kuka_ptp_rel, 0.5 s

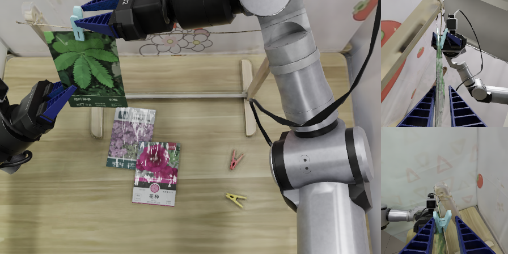R joints -76 -27 11 -62 -98 76 -120, 514 74 461, 11 96 -25, 92 -20 -34, 34. L joints -35 42 -38 -53 9 -83 4, 445 131 343, 30 -77 57, -87 2 49, 23. Camera 215 -70 954, 21 -2 -98, -7 -100 0

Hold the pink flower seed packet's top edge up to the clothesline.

R: PTP_REL {A1 -0.35, A2 -0.31, A3 0.65, A4 -1.30, A5 0.49, A6 0.53, A7 1.53}
R: GRIP(34.9)
L: PTP_REL {A1 12.28, A2 -5.05, A3 6.58, A4 -6.76, A5 7.13, A6 2.84, A7 11.44}
L: GRIP(41.8)
